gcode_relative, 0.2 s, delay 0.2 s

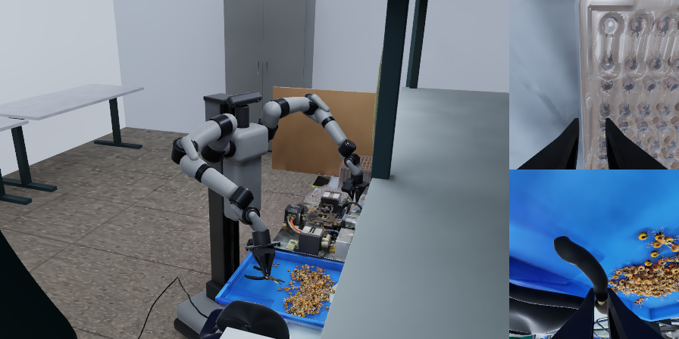R 524 -388 80, 39 -20 -90, 45 89 0, 10. L 369 392 34, -1 0 -100, -100 -10 1, 22. Base. Camera 1345 -1308 881, -65 68 -34, 72 69 0

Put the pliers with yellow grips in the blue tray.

T1 G91 G1 X-0.1 Y4.3 Z-19.1 A0.6 B0.0 C0.3 S0.0
T2 G91 G1 X0.0 Y0.0 Z0.0 A0.0 B0.0 C0.0 S22.3
